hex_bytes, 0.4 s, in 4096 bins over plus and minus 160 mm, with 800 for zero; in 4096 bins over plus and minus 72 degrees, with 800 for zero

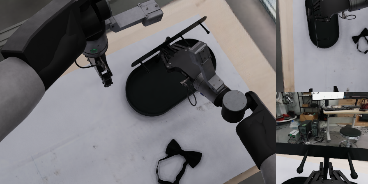R 74 1040 517, -66 19 73, 75 3 66, 11. L -88 889 380, 0 100 0, 50 0 -86, 49. Camera 1173, 0 94 35, 100 0 0

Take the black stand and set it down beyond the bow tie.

7768698278068007FBFFF7FB7EA7FA800800800490
